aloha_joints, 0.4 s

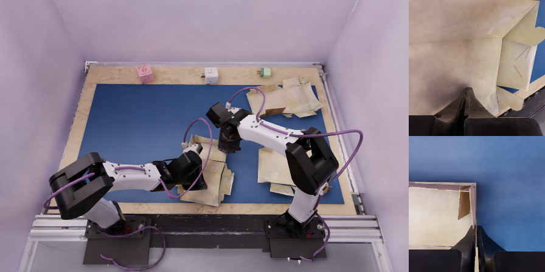R joints 41 103 72 -46 14 48, 273 -82 60, 31 -3 -95, -15 -99 -1, 1. L joints -58 87 34 1 1 -57, 148 3 20, 31 -52 -80, -13 -85 51, 0. Camera -163 6 959, 48 0 -88, 0 -100 0
[-1.017, 1.518, 0.585, 0.018, 0.009, -0.988, 0.00, 0.717, 1.793, 1.249, -0.800, 0.239, 0.843, 0.01]

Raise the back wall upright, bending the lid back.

[-1.016, 1.519, 0.587, -0.016, 0.001, -0.981, 0.00, 0.723, 1.824, 1.320, -0.995, 0.044, 0.886, 0.00]
